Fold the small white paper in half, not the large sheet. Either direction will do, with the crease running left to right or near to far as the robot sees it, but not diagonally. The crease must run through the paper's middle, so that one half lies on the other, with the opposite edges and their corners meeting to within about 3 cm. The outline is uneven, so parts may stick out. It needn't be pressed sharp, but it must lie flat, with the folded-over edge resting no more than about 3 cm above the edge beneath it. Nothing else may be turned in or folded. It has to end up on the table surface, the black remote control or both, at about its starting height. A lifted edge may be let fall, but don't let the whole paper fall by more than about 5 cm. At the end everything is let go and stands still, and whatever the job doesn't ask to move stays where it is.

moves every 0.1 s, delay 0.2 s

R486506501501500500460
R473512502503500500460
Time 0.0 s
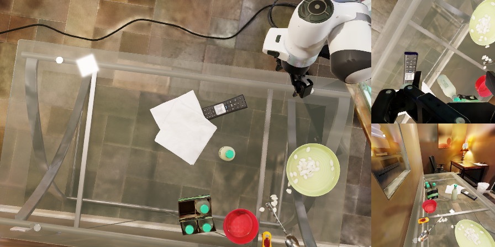C587 R571795301505595470545471415087e683705337

R459518503504501501460
R462515503504500501465
R458516503504499500475
R454515504504499500485
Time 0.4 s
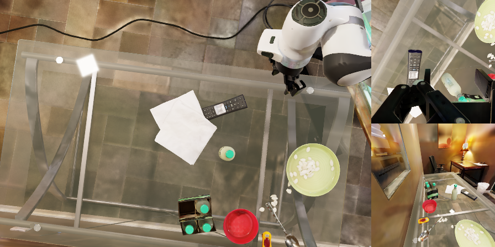C587 R566799301504596472544473414059e679704335

R449516504504499501495
R458512503503499501500
R456514502503499501500
R454515502503500501500
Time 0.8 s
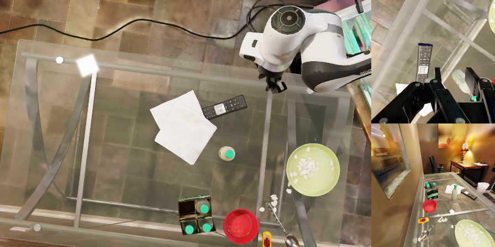C587 R555804303504597477543477413039e667703330

R449516502503500501500
R458512501
R456514501502499501500
R453515502503499501500
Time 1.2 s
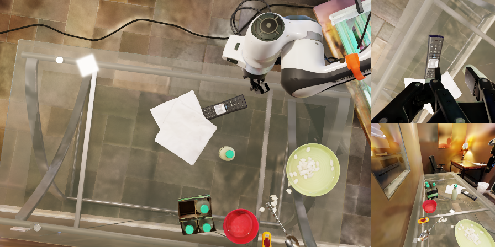C587 R545809304503598481543481412039e656704326

R449516503503500501500
R457513502
R455515502503499501500
R453515502503499502500
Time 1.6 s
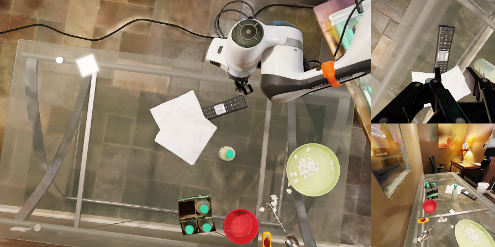C587 R534813304503599484542484411039e645707321

R448517503504499502500
R457513503
R455515504503500501500
R453516504503500501500
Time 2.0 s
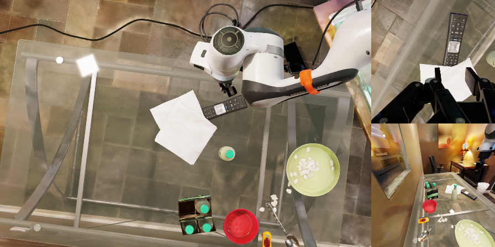C587 R524818305503599488542488410039e635711317

R448517505503500501500
R457513504
R456515504502500501500
R455515504503500500500
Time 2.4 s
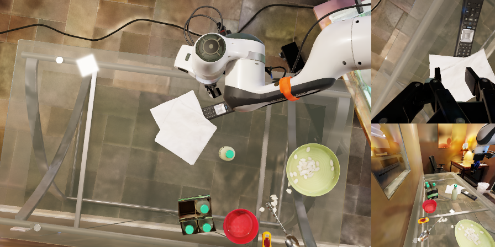C587 R513823305501600492542492410039e626717313

R453515504
R460513503502500499500
R463513502502500499500
R467511501
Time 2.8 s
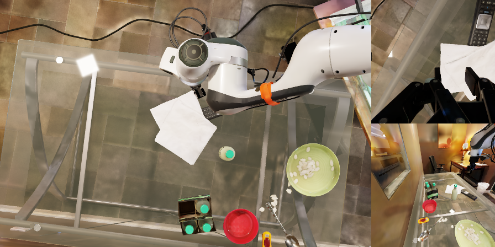C587 R502828307500600496542496409039e617724310

R470508500501500499500
R473506500
R477505500500501500500
R481504499
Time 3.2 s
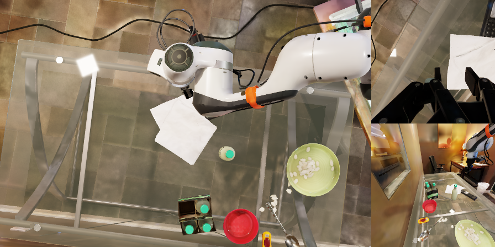C587 R494832308500600499543499410039e610731309

R484503499
R485502498500502499500
R486501498
R486502499
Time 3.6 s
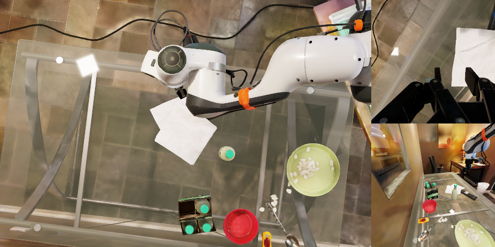C587 R490834308499600500543500410039e606735308

R488501499
R491500500
R494499499
R495498498
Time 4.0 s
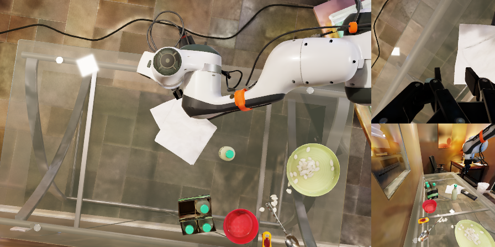C587 R487835308499600501543501410039e604738308

R496498498
R497498498
R497499499
R498500499
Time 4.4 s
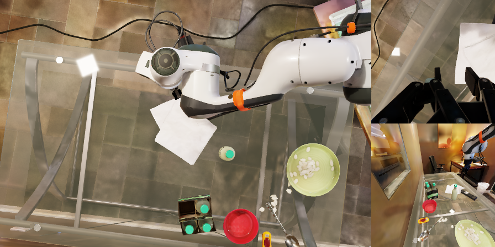C587 R486834308500600501542501409039e604739308

hold
hold
hold
hold
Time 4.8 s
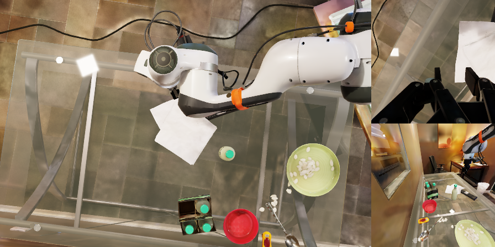C587 R485834308500600500541500409039e603740309

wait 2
R500513495
R499527490
R497539485
R495547483
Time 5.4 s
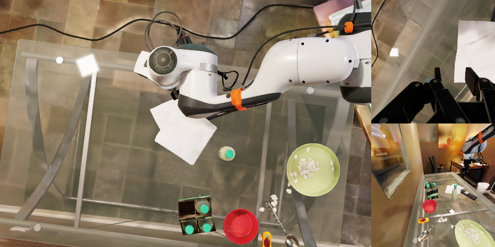C587 R486836307501600499541499409039e602741308

R492549483
R491547483
R490545483501500503500
R490543483501500503500
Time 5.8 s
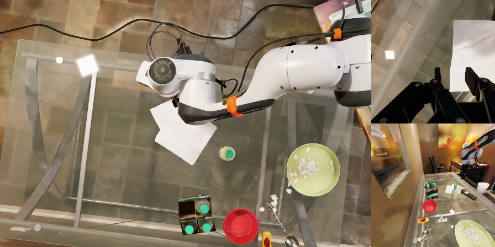C587 R486849302503600499541498409039e600746307

R490539485501501503500
R491528489501500503500
R491523492501500503500
R491519494501500503500
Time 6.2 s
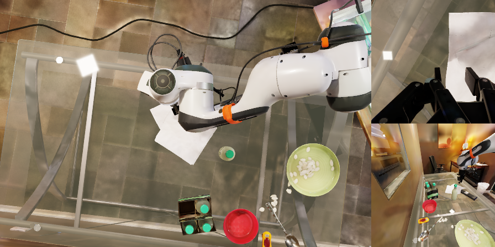C587 R486862297503600499541498409039e597754305

R492517495501500503500
R492516495501500503500
R493513496501500503500
R493511497501500503500
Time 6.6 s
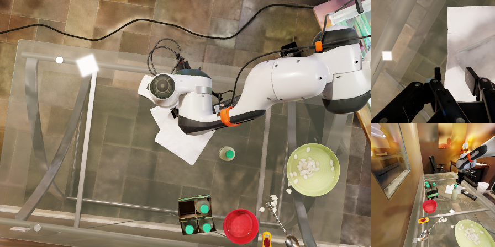C587 R485868295503600499540498409039e595758304

R494510498
R494510499
R494510499
R494510499
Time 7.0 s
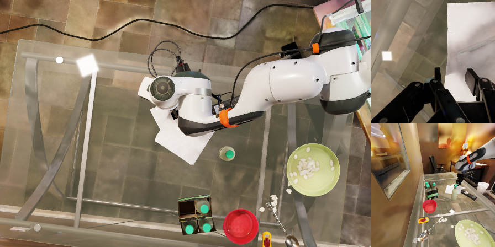C587 R485871295502600499540498408039e595760304

R494508499
R495507499
R495507499
R496507500
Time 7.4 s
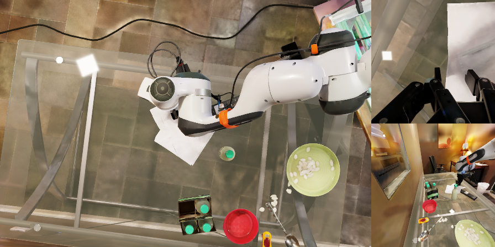C587 R484872295502600499540498408039e594761303

R496507500
R496507500
R497507500
R499507500
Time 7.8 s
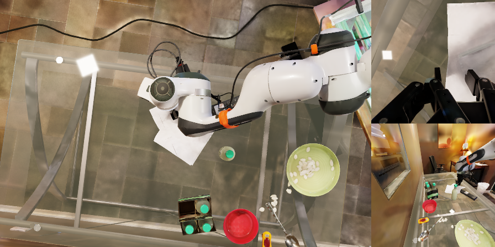C587 R484872295501600499540499408039e594761303

R500506500
R501506500
R501506500
R501505500
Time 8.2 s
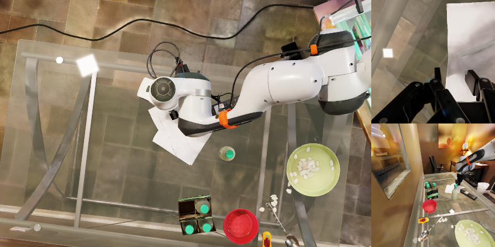C587 R483873294500600499540499408039e594762303

R502505500
R502505500
R502505500
R502505500
R502505501
R502505501
R502504501501499500461
R502503501501499500461
R502503501501499499464
R503504503501500499473
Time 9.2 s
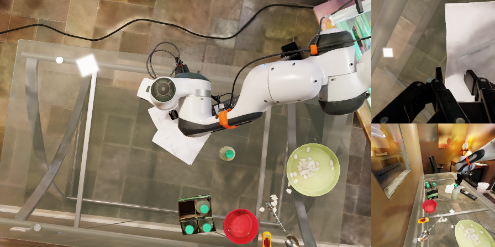C587 R483873294499600499540499408031e594762303

R505506503501500499484
R505505502501500499491
R503488503494499498491
R501472504488499497491
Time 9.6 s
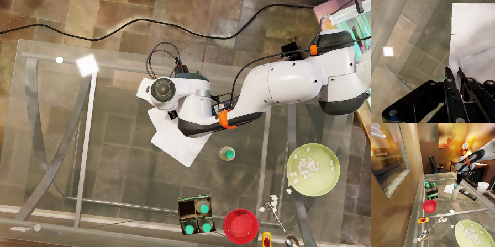C587 R482872294499600499540499408009e594762304

R498455506485499498491
R496438509485498499491
R492423510492498503491
R491416509498498506491
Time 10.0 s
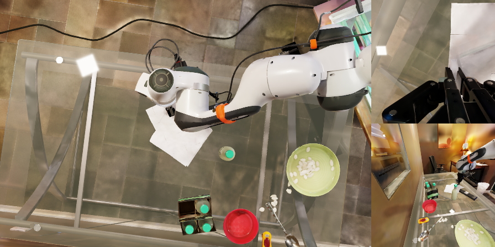C587 R481870295499600491538492408009e594761306

R492420507502499509491
R495427509505499511491
R497438514507501515491
R499446517507502518491
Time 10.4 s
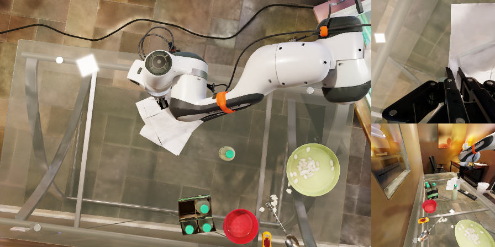C587 R473850298490599487538491408009e596753310

R502451518507503519491
R505453518507504519491
R506452518506504519491
R507452517506504520491
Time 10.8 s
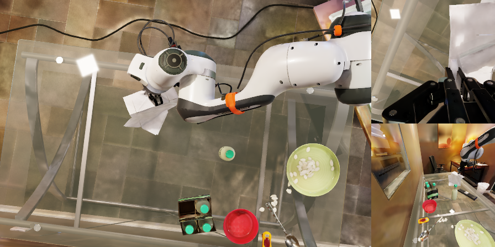C587 R466836301469595492535504407009e601744308

R512463513504502513491
R517474509503501506491
R518482506
R516485505
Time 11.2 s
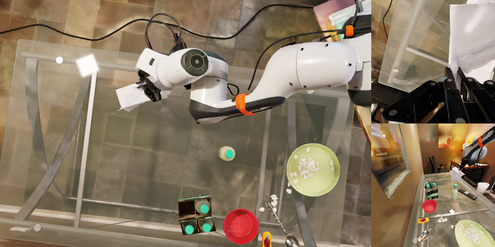C587 R462827305451587497530513405009e605737307

R515486504
R514487504
R513488503
R511491502
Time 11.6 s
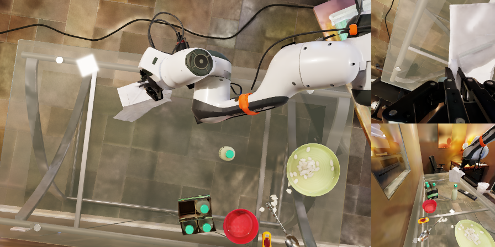C587 R464826305450587498529515406009e607735307

R508495502
R504499501
R501502501
R498503500
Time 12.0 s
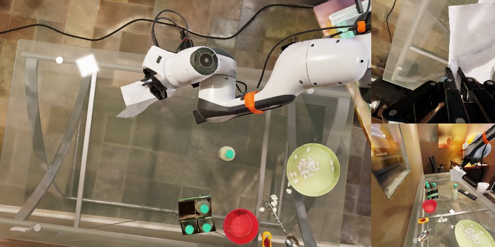C587 R467822306451587498530515406009e610732307

R497502500
R496501499
R496501499
R496501499
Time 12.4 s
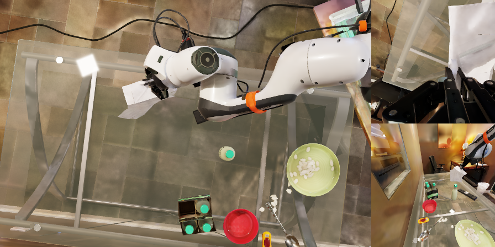C587 R468823306451587498530515406009e610731307

R496501500
R496501500
R496501500
R496501500
R496501500
R496500500
R497500500
R498500501
hold
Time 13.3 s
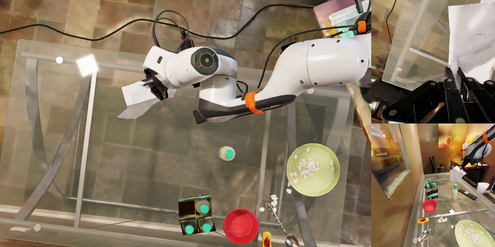C587 R467823306451587499530515406009e610731307

hold
hold
hold
hold
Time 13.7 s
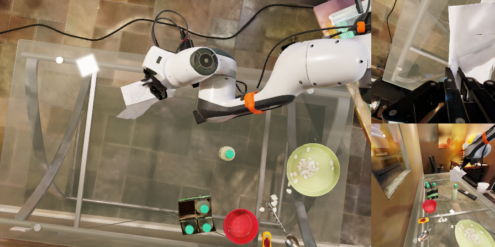C587 R466823306451587499530516406009e610732307

hold
R505509489
R509518478
R513525469
R516527462
R520527459
R521523462
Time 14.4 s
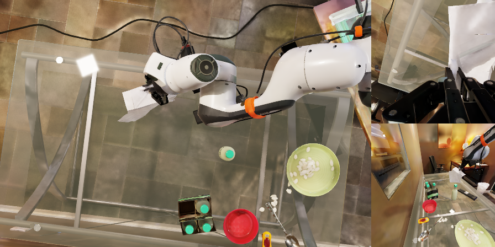C587 R468827301451587498530515406009e609733305

R522521463
R522519466501500499491
R521517469
R516512479
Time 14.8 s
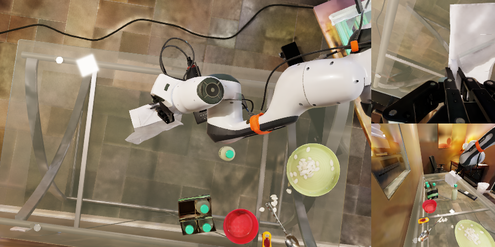C587 R472835287452588497530514406009e610735299

R515510484501500498491
R514509487502500497491
R513509488502500497491
R513508488501499496491
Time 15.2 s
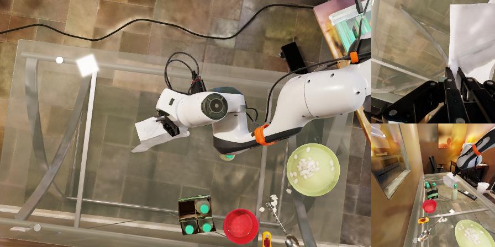C587 R476839279453588497531513406009e611736295

R512508489501499496491
R511506492501500496491
R509505492501500496491
R508505492501500497491
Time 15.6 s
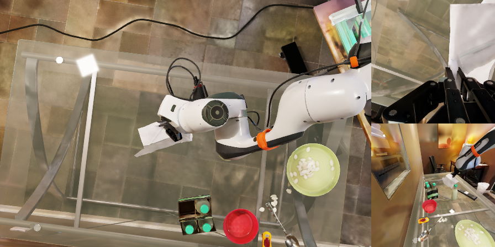C587 R478841275455589497532513406009e611736293

R507504492501499497491
R506504493501499497491
R505503495
R504502497
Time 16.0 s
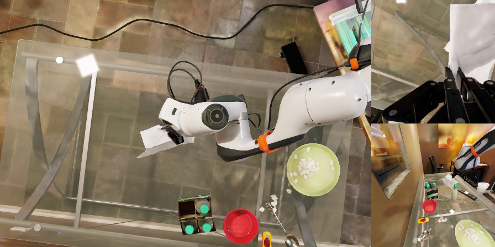C587 R480842273457590497532512406009e612736292

R503502498
R503501498
R503501498
R502500499
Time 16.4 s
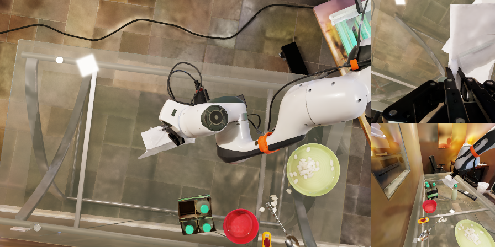C587 R480843272458591497533512406009e612737292

hold
hold
hold
hold
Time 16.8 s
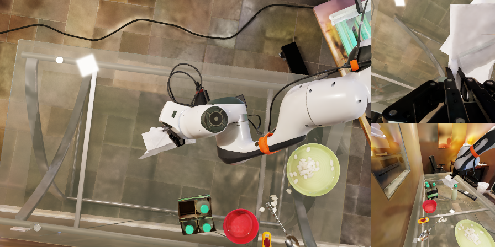C587 R481843271459591498533512406009e612737292

hold
hold
hold
R506508488501500494491
R511516476503500487491
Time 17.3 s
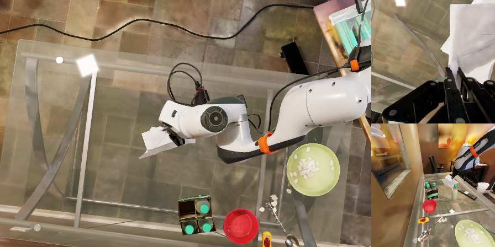C587 R481843272459591498533513406009e612737292

R510517472503499486491
R507523469502499485491
R505530470501499485491
R501529476500499487491
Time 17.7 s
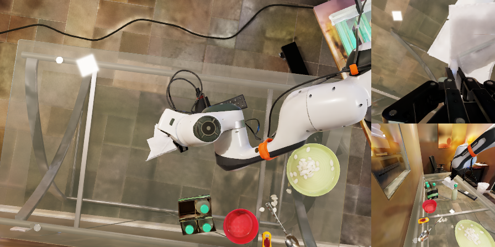C587 R486846266471596500535510407009e611739290

R496535485498499489491
R492539493496499491491
R491531498495499493491
R488528504494499496491
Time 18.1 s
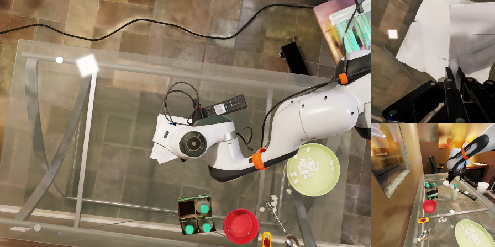C587 R489854260485599503537508407009e607747287

R488522505493499497491
R489518505493498498491
R491515503493498498491
R492513500493498499491
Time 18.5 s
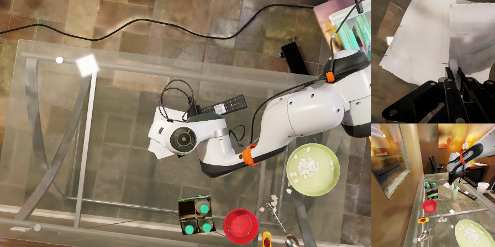C587 R487863264489599503536506407009e602754289

R493511498493497499491
R494510497494497499491
R494509497494497500491
R494509497494498500491
